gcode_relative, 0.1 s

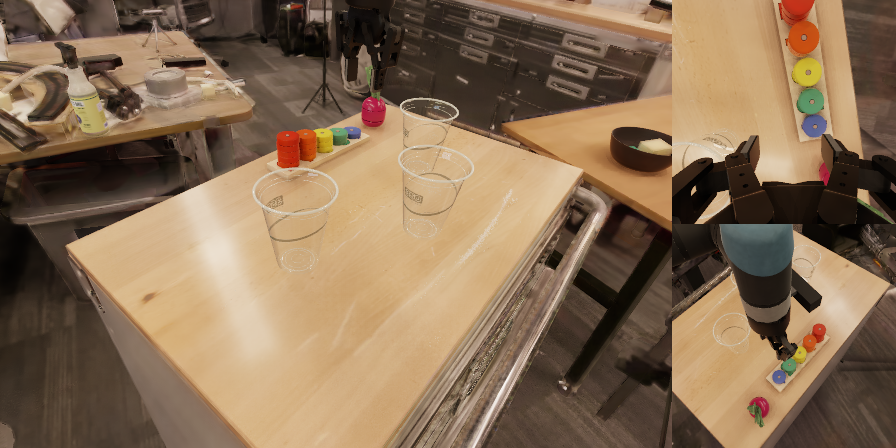R 740 -103 136, 1 0 -100, 98 -19 1, 55. Camera 332 437 349, 51 -60 -61, -75 -66 4

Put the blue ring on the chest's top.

G91 G1 X7.5 Y-2.3 Z-11.6 A0.0 B-0.2 C1.9 S55.0
